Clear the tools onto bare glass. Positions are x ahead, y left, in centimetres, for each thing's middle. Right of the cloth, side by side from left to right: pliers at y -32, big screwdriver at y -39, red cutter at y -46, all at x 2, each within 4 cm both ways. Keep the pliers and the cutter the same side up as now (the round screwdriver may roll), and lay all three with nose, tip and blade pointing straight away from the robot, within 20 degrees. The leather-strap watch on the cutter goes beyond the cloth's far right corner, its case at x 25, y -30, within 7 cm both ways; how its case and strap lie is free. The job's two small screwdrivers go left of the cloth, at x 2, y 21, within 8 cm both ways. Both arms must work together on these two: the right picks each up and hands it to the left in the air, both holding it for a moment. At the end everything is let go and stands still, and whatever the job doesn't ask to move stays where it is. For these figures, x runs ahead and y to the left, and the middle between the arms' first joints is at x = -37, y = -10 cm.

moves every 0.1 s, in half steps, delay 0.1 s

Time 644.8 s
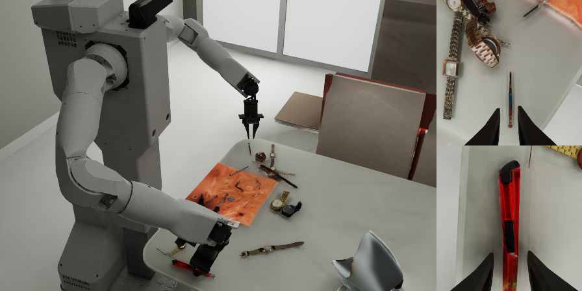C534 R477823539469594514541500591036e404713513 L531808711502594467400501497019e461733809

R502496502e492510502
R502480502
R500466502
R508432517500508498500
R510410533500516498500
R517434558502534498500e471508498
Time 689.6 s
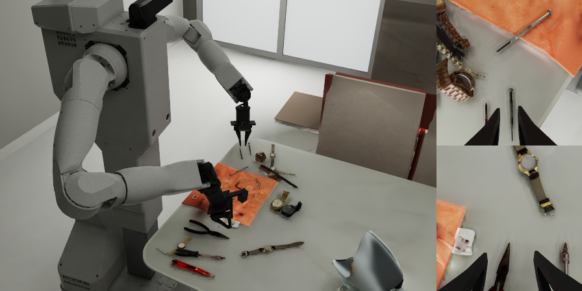C534 R505805576541591492484499401049e400726516 L522808697501594467400500497019e467733806

R503494497
R504496499
R502496500
R502496500
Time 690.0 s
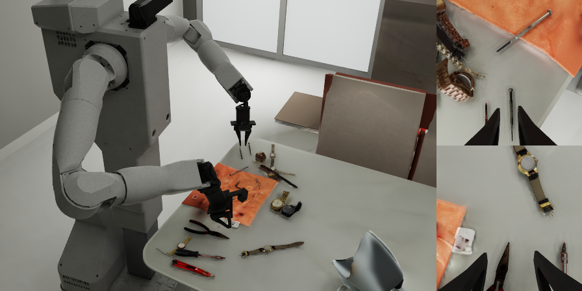C534 R505805576541591492484499401049e400726516 L522808697501594467400500497019e467733806

R502496500
hold
hold
hold
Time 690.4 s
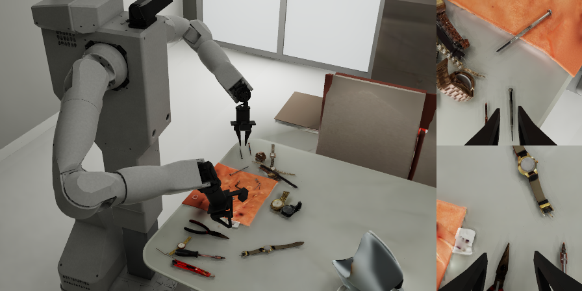C534 R505804576541591492484499401049e400726516 L522808697501594467400500497019e467733806

hold
hold
hold
hold
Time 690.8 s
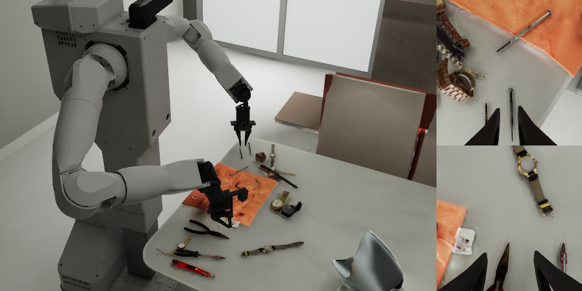C534 R505804576541591492484499401049e400726516 L522808697501594467400500497019e467733806

hold
hold
hold
